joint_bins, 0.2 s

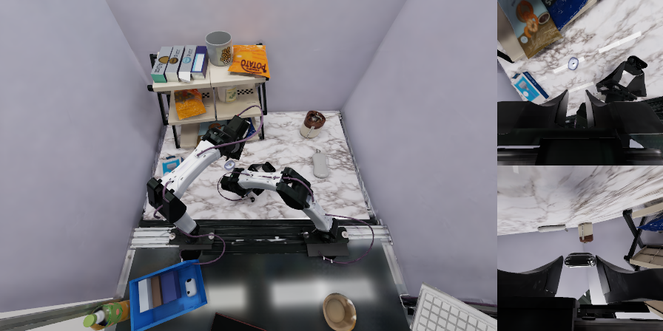R joints 65 132 100 -80 52 -53, 285 -41 108, 61 -53 -58, 72 68 14, 69. L joints -39 92 94 -62 -15 -12, 310 110 237, 55 -9 -83, -34 -93 -12, 31. Camera -166 47 964, 49 0 -87, -1 -100 0

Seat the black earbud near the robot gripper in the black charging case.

119 117 111 139 113 135 67 130 132 135 120 132 131 76
